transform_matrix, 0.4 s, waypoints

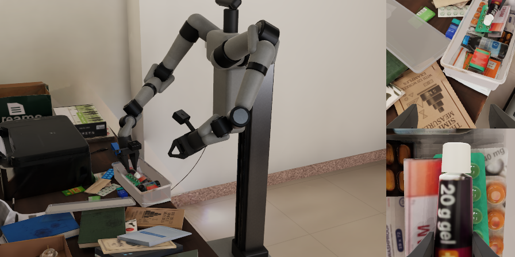R 476 84 58, -10 39 -91, 98 22 -2, 25. L 388 400 250, 46 -67 -58, -82 -57 0, 50. Base. Camera 787 1720 832, -31 -89 -34, -94 33 0
right matrix: -0.193 0.976 -0.104 0.476 0.892 0.219 0.395 0.084 0.408 -0.017 -0.913 0.058; gripper: 0.025
left matrix: 0.333 -0.820 0.465 0.388 -0.472 -0.572 -0.671 0.400 0.816 0.004 -0.578 0.250; gripper: 0.050
base: 0.000 0.000 0.000

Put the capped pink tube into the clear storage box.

right matrix: -0.203 0.974 -0.104 0.478 0.887 0.228 0.402 0.087 0.415 -0.011 -0.910 0.057; gripper: 0.040
left matrix: 0.333 -0.821 0.464 0.388 -0.472 -0.571 -0.672 0.400 0.816 0.005 -0.578 0.250
